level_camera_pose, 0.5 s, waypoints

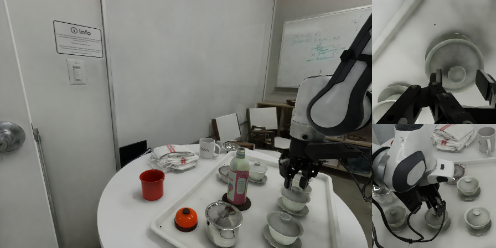R 360 338 513, 0 100 1, -99 0 -13, 45. Camera 435, 0 26 97, 100 -2 0
R590584378500600501401500487045

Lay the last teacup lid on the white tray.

R579573364500600501412500452046
